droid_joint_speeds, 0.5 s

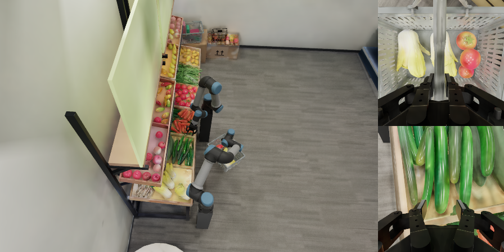R joints -135 -76 148 -192 -85 -36, 197 -184 354, 29 42 -86, 95 -19 23, 47. L joints 61 -41 78 -127 -90 203, -238 -105 276, 0 0 -100, 61 -79 0, 17. Camera 146 1296 2679, 2 -56 -83, -100 -5 1

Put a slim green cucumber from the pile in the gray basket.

[-0.02, 0.08, 0.00, -0.09, 0.01, -0.01, 0.45, 0.00, 0.00, 0.00, 0.00, 0.00, 0.00, 1.00]
